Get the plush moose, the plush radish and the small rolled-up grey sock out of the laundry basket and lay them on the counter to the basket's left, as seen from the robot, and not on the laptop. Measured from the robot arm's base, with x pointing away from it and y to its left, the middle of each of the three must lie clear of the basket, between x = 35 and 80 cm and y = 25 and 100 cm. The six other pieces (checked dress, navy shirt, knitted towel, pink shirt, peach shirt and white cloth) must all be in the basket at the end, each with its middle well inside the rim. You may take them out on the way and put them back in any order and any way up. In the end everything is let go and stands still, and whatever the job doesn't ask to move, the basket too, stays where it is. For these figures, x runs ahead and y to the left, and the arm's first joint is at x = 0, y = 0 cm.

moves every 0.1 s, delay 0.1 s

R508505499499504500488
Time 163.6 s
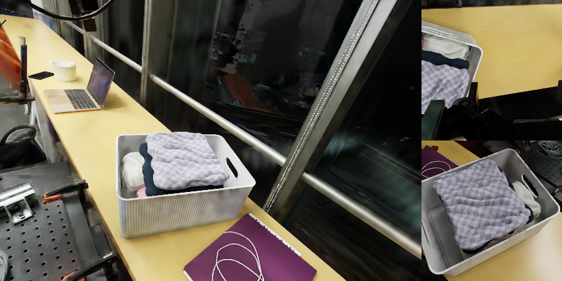C529 R431517387499596527434479573088e359456273

R516510498498508501488
R529518496497513502491
R540523495496517501500
R539522496497516501500
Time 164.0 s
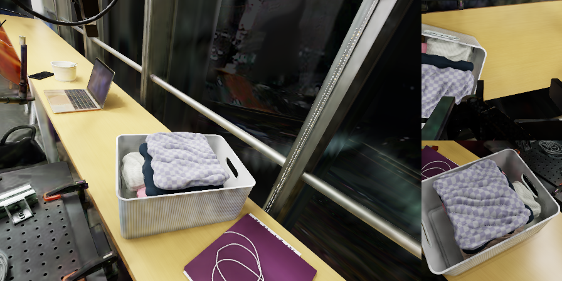C529 R436521386499597525442480579076e361455276

R540523497496517501500
R541524497496518501500
R539520497496517501500
R541520497496518501500
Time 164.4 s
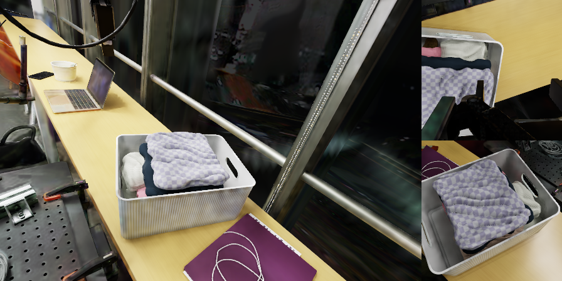C529 R447529384501598521456481588076e365453281

R543520498496519501500
R540518499496517501500
R542519500496518501500
R543520500495519501500
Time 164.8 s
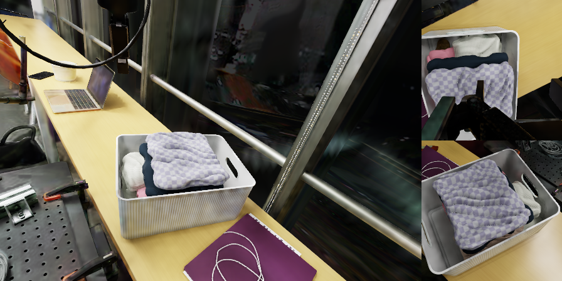C529 R457536382502598518472484595076e371452287

R540518500496517501500
R542519500496518501500
R544520500496518501500
R541518500496517501500
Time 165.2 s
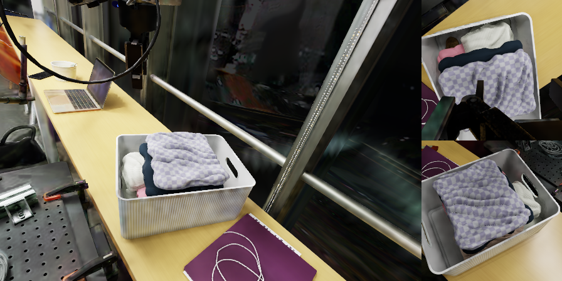C529 R468542380503599513490487599076e378451293

R543520501495518501500
R544521501495519501500
R541519501496517501500
R543520501496517501500
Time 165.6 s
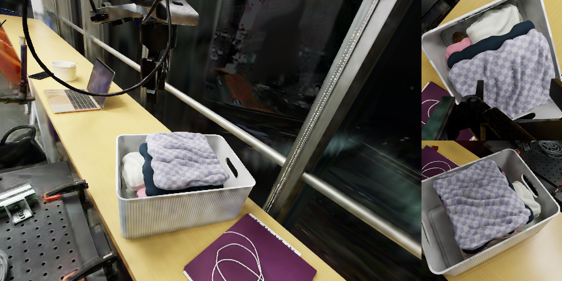C529 R478549379502600508507491599076e387452299

R545521500496518502500
R542519500496517501500
R540518500496516501500
R536516500497514501500
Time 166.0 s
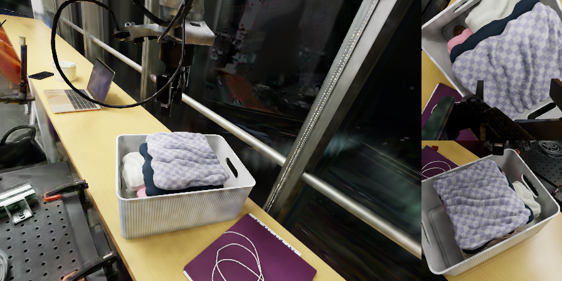C529 R488556377501600504523495597076e397454304

R532512500497513501500
R528509500498511501500
R524507499498509500500
R517503499498506500500
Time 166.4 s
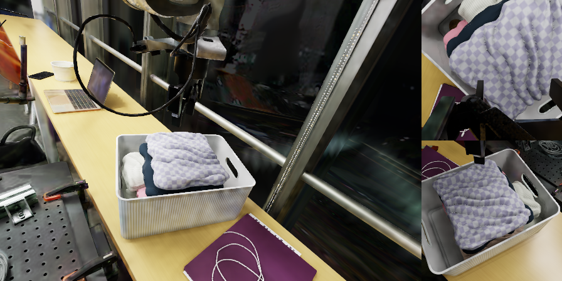C529 R496560377500600503534497594076e403456307

R515502498498505500500
R513501498498505500500
R513501498498506500500
R514502497497506501500
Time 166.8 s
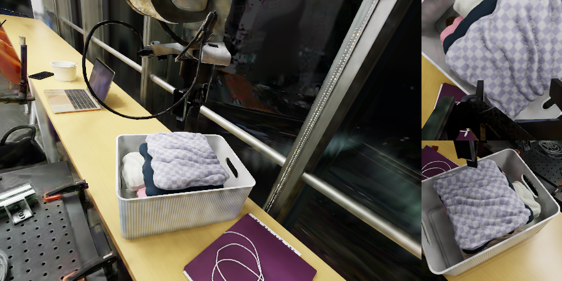C529 R498562377500600502537498593076e406458308

R514503497497505501500
R512502497497504501500
R509501496498503501500
R506499496498503501500
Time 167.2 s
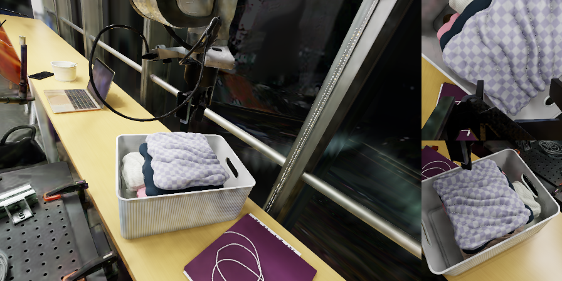C529 R501563378500600502540498591076e408459309

R504497496498502501500
R504496496
R503496497
R503497497
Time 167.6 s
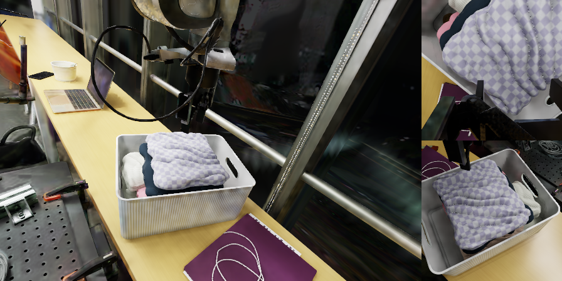C529 R501563377500600501541499591076e409459310

R502499498
hold
hold
hold
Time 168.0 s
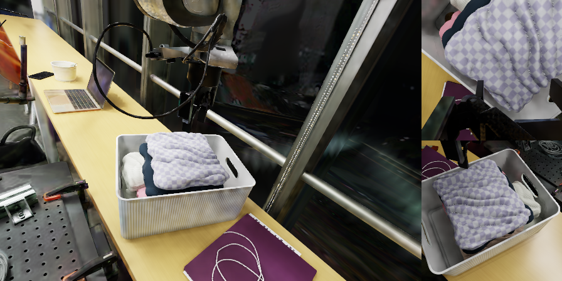C529 R502563377499600500542500591076e409459310

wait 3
R499510502
R499520503
R499534505
R499545507
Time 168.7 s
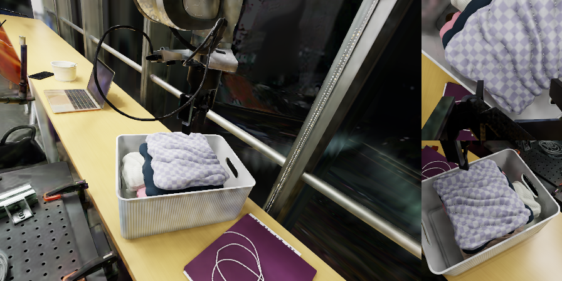C529 R502566376498600499542502591076e411460311

R499548509501499498500
R498550509
R498546508
R498539507
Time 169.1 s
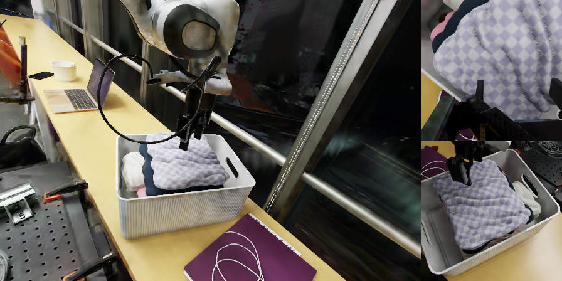C529 R502580378498600499542502591076e416463314

R499532505
R499526504
R499518503502499497500
R499515502502499497500
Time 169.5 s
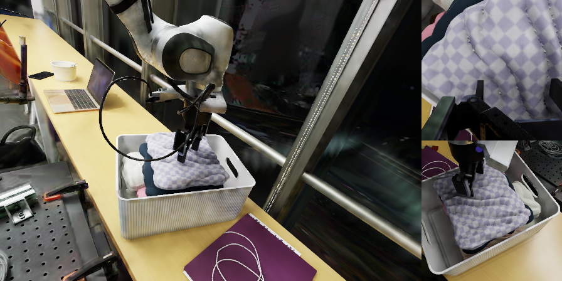C529 R502589379498600499541502591076e419466316

R499514502
R499513501
R499510501
R499510501
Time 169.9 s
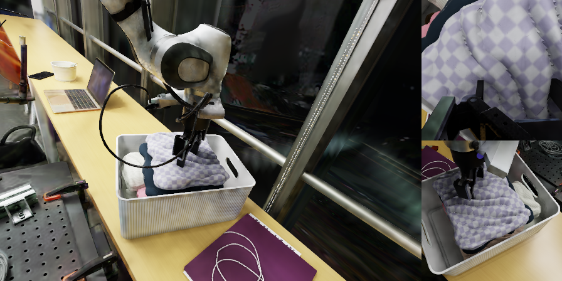C529 R502592379498600499541502591076e421467317

R499510501
R499511501
R499512501
R499509501
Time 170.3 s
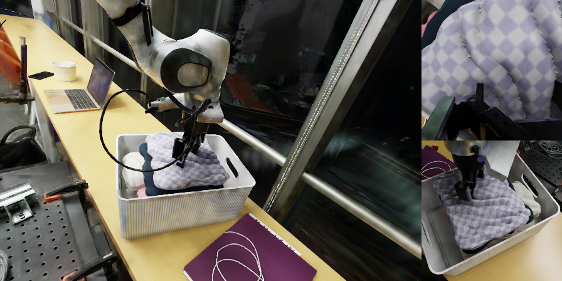C529 R502595379498600499541502591076e422468317

R499506500
R499503500
R499502501
R499502501
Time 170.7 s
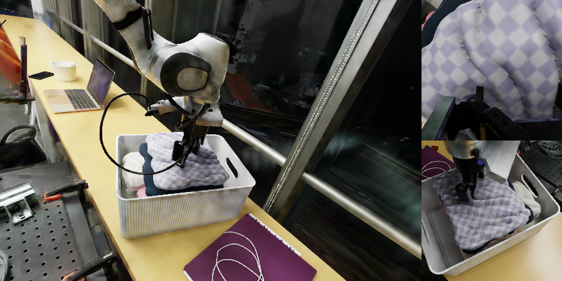C529 R502596379498600499541502591076e422468318

R499502501
R498501500
R498500499
R498498499
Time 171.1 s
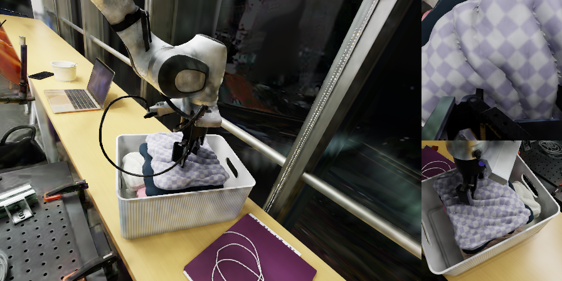C529 R502597380500600500541500591076e422468318

R499497498
R499496498
R499496498
R499497499
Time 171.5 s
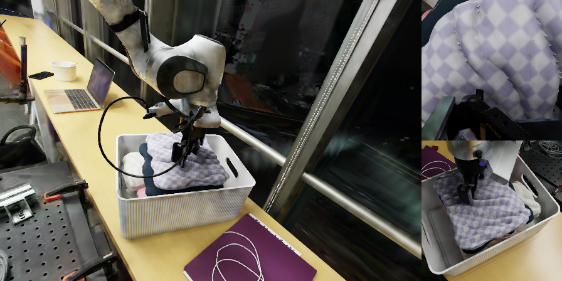C529 R502597379500600500541499591076e422468318

R499498499
R499500500
hold
hold
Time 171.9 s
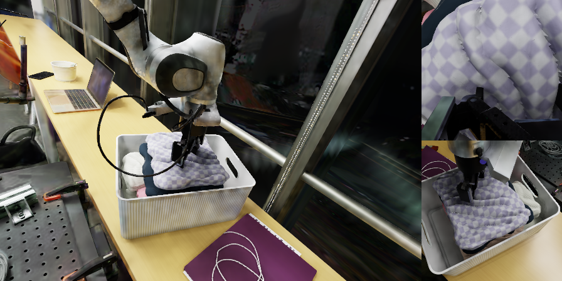C529 R502596379500600500541499591076e421468317

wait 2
R500501501499500501460
R500501501499500501460
R500501501499500501460
R500501500499501501460
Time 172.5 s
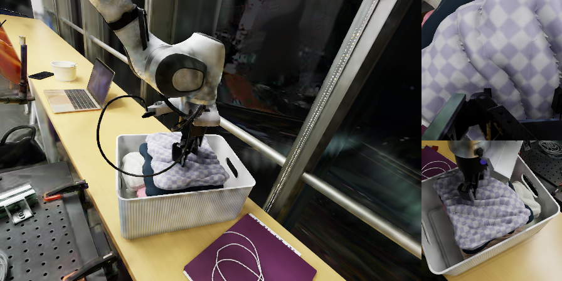C529 R501596379500600500540499591051e421468317

R500501500499501501460
R501501500499500501460
R501500500500500501461
R501500500500500500461
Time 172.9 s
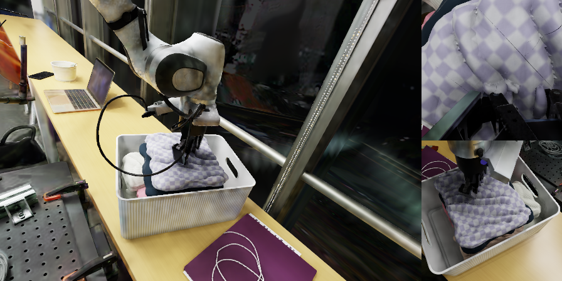C529 R501596379500600500541500591039e421468318

R502501501500500500461
hold
R502501501
hold
hold
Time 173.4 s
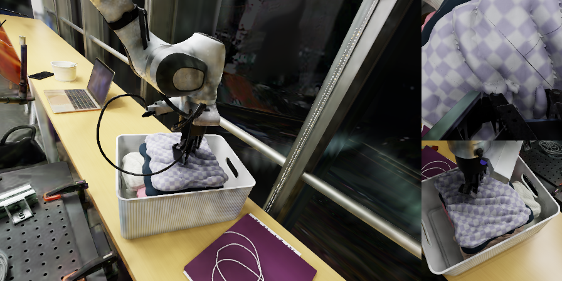C529 R501596379500600500541500591039e421468318

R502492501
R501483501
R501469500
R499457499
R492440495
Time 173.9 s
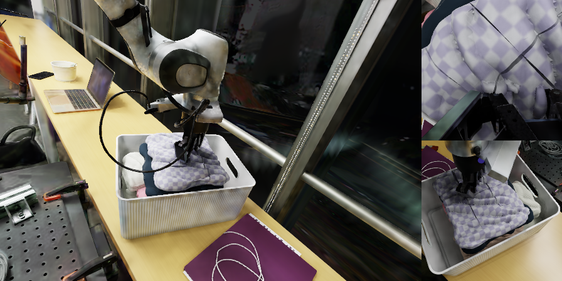C529 R503592380500600499541501591039e419466317

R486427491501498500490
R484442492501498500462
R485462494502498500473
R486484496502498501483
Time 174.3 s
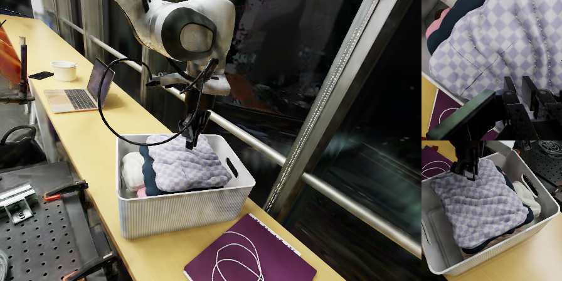C529 R502574378501600499541501591009e414462313

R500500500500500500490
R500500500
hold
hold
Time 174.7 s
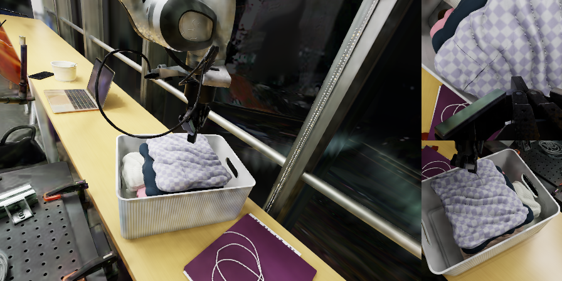C529 R502573378501600498541501591000e412461313

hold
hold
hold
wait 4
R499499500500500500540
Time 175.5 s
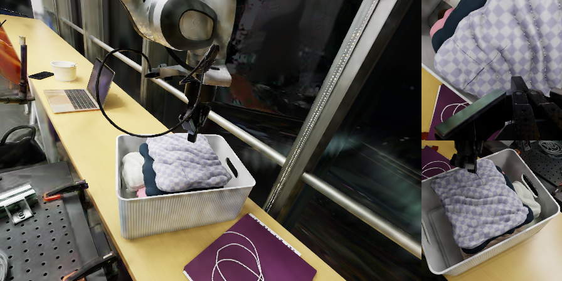C529 R502573378501600498541501591000e412461313

R499499500500500500540
R499498500500500500540
R500497500500500500540
R502509501501501500540
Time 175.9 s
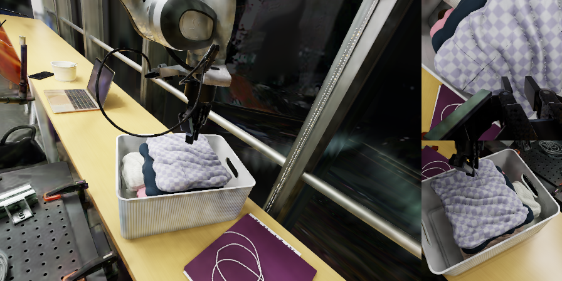C529 R502573378501600498541501591032e413462313

R504522502501502501540
R505537503502503501537
R506545505502503501527
R506544506503502500518
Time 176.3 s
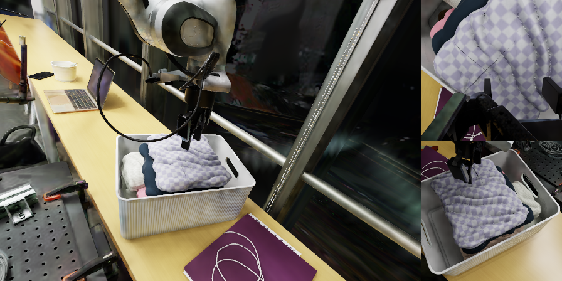C529 R503579378500600497542502591071e415463314

R505539506503502500508
R504531506503502499500
R503521505503501499500
R502517505503501499500
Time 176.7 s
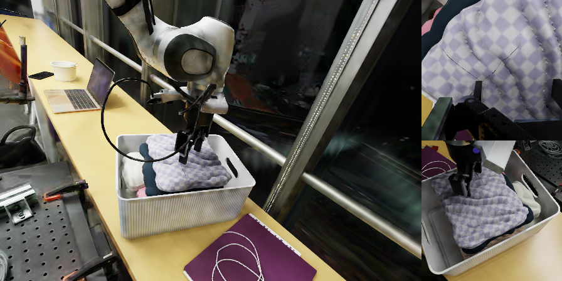C529 R504590378499600497543503590079e420467317

R502514505503501499500
R502513505503501498500
R502511504503501498500
R501511504503501499500
